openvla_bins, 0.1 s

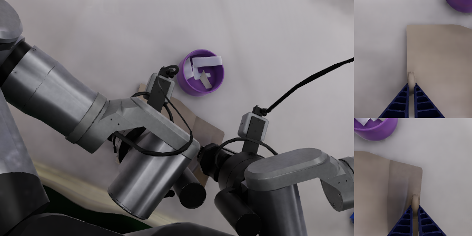R 78 76 842, -18 -21 96, 90 37 25, 9. L -84 13 812, -18 -22 96, 89 37 25, 9. Camera 840, 32 -15 -94

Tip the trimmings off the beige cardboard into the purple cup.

125 130 137 129 129 129 0 125 128 133 130 130 129 0
